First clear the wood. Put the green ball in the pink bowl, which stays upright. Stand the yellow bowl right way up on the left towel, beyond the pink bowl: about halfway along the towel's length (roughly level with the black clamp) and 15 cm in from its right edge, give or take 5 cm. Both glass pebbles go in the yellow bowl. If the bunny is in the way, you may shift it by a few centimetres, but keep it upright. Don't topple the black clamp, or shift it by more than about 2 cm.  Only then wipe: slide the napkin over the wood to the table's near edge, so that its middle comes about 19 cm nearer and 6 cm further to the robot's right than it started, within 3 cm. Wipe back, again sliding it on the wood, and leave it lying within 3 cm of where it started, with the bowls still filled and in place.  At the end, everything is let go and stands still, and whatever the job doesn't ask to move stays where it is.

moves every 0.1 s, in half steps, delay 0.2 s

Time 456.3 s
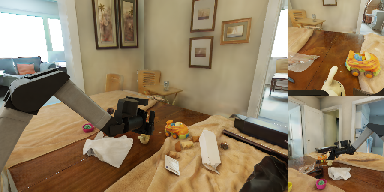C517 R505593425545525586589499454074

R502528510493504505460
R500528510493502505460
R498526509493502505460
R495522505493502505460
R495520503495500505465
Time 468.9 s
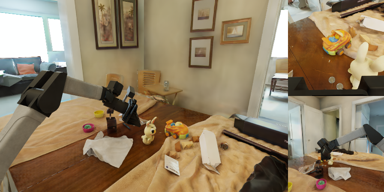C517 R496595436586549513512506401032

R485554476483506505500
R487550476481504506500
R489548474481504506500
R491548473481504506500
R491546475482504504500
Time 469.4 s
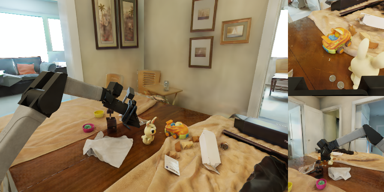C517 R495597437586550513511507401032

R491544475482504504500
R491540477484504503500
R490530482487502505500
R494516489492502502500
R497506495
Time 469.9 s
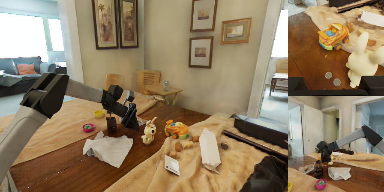C517 R494601435585552509509501400032

hold
hold
hold
hold
hold
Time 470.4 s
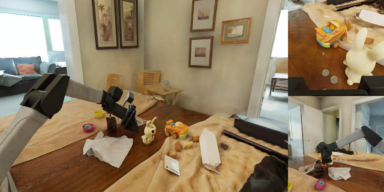C517 R494602433585552507509498400032

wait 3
R515510503
R527520505
R529520504
R533520510
R541504512508498498500
R546494515509498496500
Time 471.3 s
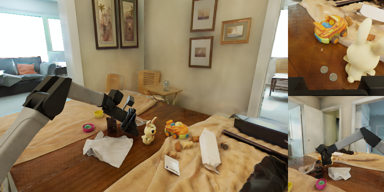C517 R493608433584554505509496400032

R544486516511498496500
R540492515510498498500
R534496516508496498500
R532502516508496498500
R531506512506496499500
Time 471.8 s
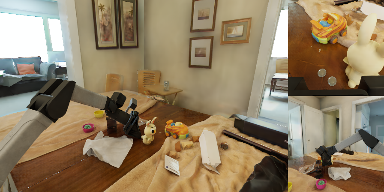C517 R497610433585553504507496400032

R531508510506496501500
R528508509504496501500
R525508505
R523508504
R521508502
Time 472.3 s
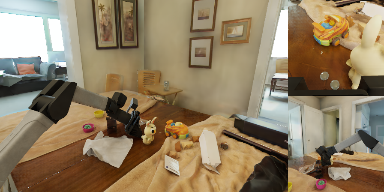C517 R498610434585552506508498400031

R521508502
R521508502
R519508502
R512508500
R505508497
R501508496
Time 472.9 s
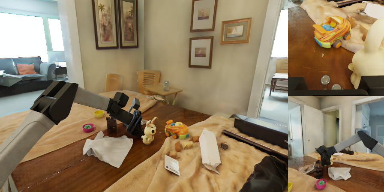C517 R501610435585552508509500400031

R501508496
R501506496
R501506496
R501506496
R501506496
R501506496
R501506496
R501506496
R499506496
R499506496498502500468
R499506496498502500468
R498506498498500502482
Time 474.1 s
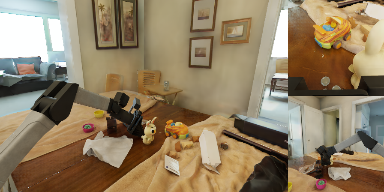C517 R501610435585552508509500400025

R494506499498500502485
R494506499498500502485
R493506497498500502485
R485474497
R476442495498496502490
R469404490497490505490
R463368487497486507490
R456324486497476507490
R467328496504480501490
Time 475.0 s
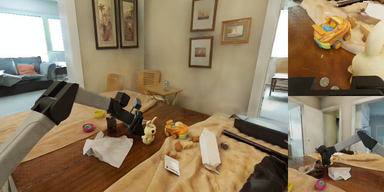C517 R502610435585553508510500400015

R477342509511484494490
R478324511513480493490
R480352510511482494490
R468318513511472496490
R473326516515478491490
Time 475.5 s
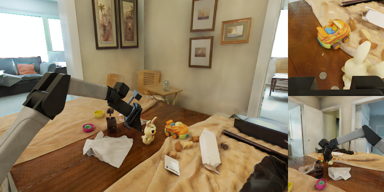C517 R497599431578561512520494402015

R476340515516484489490
R466320515516476491490
R468344513513480491490
R471358510513484491490
R454342517515474491490
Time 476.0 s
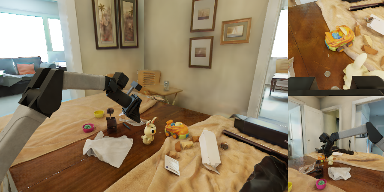C517 R495588432574564520531495405015

R456356515513478491490
R462362514514482489490
R447338523516472489490
R449352518514476489490
R456358517516480487490
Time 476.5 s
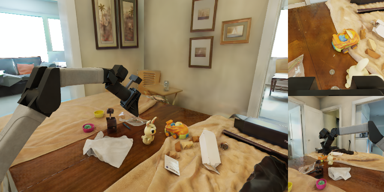C517 R492582434569567526539496408015

R438366529514474489490
R418368539512464489490
R424370538514468489490
R430384536514470489490
R422400538511468492490
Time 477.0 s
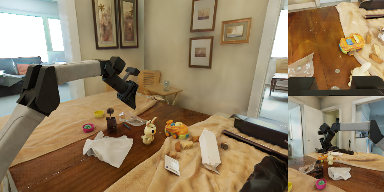C517 R488573437565567535550497413015

R413404546512464489490
R411408555512462489490
R400432563512460489490
R400438569514460489490
R402450573514460489490
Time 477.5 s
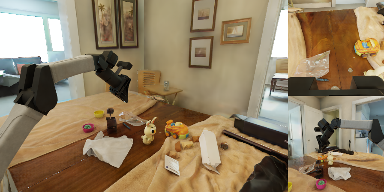C517 R478567445558567547565498424015

R409458577518462488490
R414466580520464486490
R417480584520464486490
R434470566518472488490
R434470570522472487490
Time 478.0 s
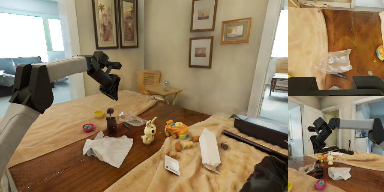C517 R463570455546567559579499439015

R433474573524472487490
R426482580524470487490
R432470569522476487490
R429472573524474487490
R429478573526474489490
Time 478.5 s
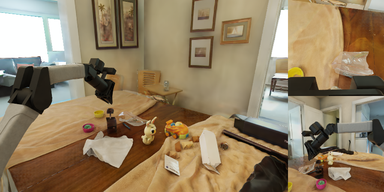C517 R455577462538565565587499450015

R428486578526472489490
R438482565524478489490
R434484568524476489490
R430484569526476489490
R426486578528472488490
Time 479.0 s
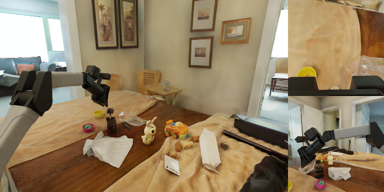C517 R446586472529562573593500463015

R434478566525476491490
R435484564525478491490
R443476560525480491490
R447464562529482490490
R449460559529484490490
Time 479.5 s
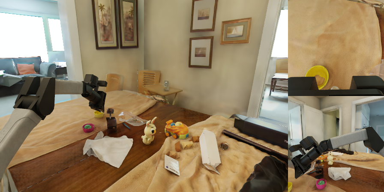C517 R439597480521560577596501474015

R453444552527486491490
R458440547527490491490
R462438544525490491490
R464438546525492491490
R464440544523492491490
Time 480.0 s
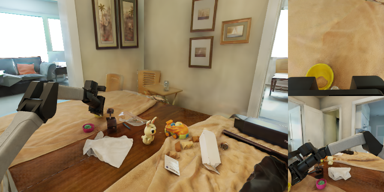C517 R436604484517558580598501479015

R464438542523492491490
R462434542525492491490
R462430544525492491490
R464428544525492491490
R465426540525492493490
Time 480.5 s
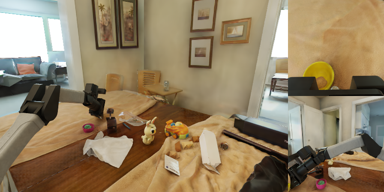C517 R435608485516558580598501480015

R465424538523494493490
R466420535523494493490
R466422533521494492490
R466422533521494492490
R466422533521494492490
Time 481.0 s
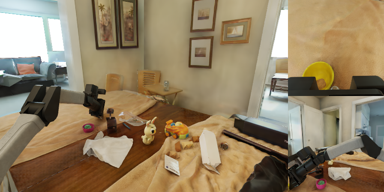C517 R435608487515557581598501481015

R471428530521496494490
R482438522517498495490
R498452511511502496490
R513460504507504496490
R512464500505504497490
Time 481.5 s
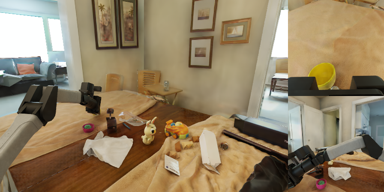C517 R429604491512551585599501485015

R512466500
R512468498
R510476498
R507492496
R505510497
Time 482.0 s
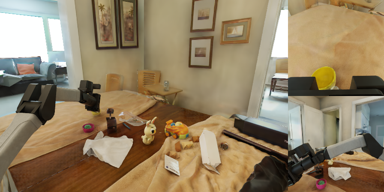C517 R429600492513549586599500485015

R505522495
R505524493494500501490
R503524493494500501490
R503524493494500501490
R499524494494500501490
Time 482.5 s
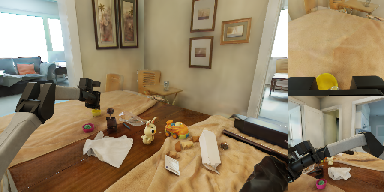C517 R429596492514546588599499484015

R497522495494498501490
R497522495494498501490
R497522496
R485518509498496502490
R474516522500494502490
R464512536504494501490
R454512544506492499490
R457520529502492500490
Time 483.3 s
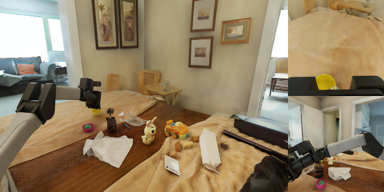C517 R430596493515545588599499484015

R458526515496494501490
R468536504494494501490
R478540504494496501490
R482546504494496501490
R484554503
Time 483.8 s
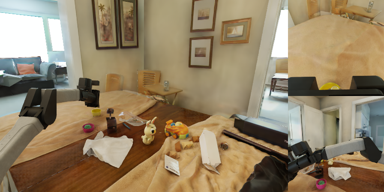C517 R427595498513542590599499486015

R484550503496496501517
R484544503496498501517
R483538505498498500517
R483526507
R483524507
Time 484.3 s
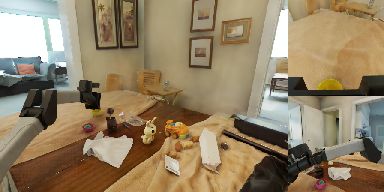C517 R427599497513544589599499486033

R483526507
R484504503
R485482497
R489476494
R493476495
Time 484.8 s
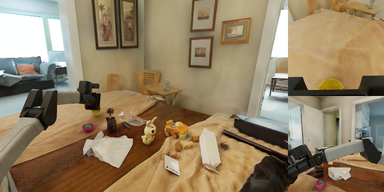C517 R426600497512543589599499487033

R497476495
R497470496
R497470496
R495470497
R497472496
R497472496
R497472496
R498472498
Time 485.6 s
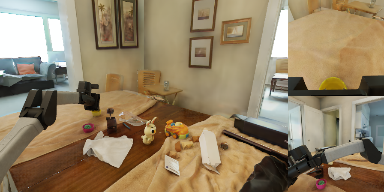C517 R425601497512544589599499487033

R498470500
R498476502
R500486502
R500494502
hold
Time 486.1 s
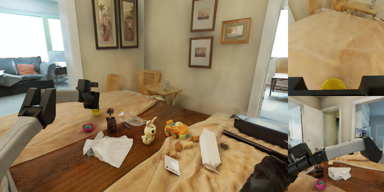C517 R425598497512544589599499487033

hold
R500500502500500502540
R500500502500500502540
R500500502502500500529
R502502502500500500508
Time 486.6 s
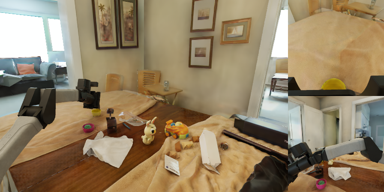C517 R425597497512544589599499487055

R502506502
R502504502
R502508500
R503524504500500500500
R502536510502500500500
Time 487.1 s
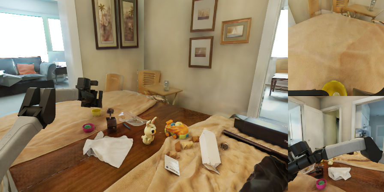C517 R425595497512543590599499487074

R503546514
R503558516
R504570520
R504580520
R503570516
R502554510
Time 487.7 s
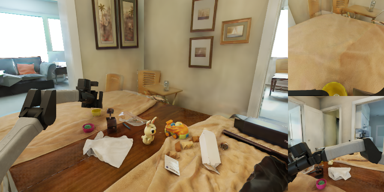C517 R425597498512542590599499487074

R502536510502500500460
R502526510504500499460
R502528510502500500460
R502528510502500500460
R502528508502500500460
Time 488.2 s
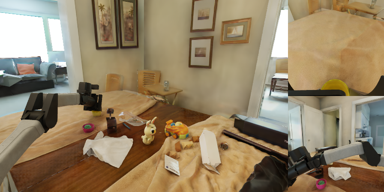C517 R425602499512543589599499487056

R502528502500500500460
R502510498
R502496491
R510490480494502501490
R516486468494504501490
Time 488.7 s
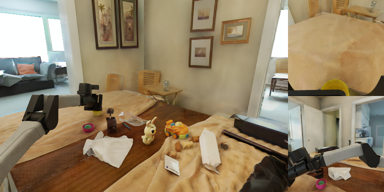C517 R425602501512540591599499487056

R523488453494504501490
R529490443492506502490
R533492449492506502490
R536500458492506502490
R535506462492506502490
